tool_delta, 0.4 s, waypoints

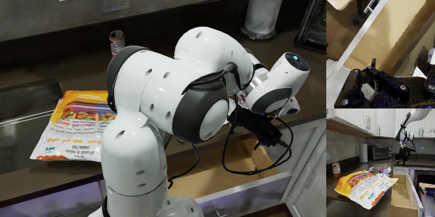R 246 954 682, -23 97 2, -81 -20 55, 86. Camera 1047, 0 76 65, 100 0 0

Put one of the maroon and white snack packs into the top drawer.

R449538494510505439499
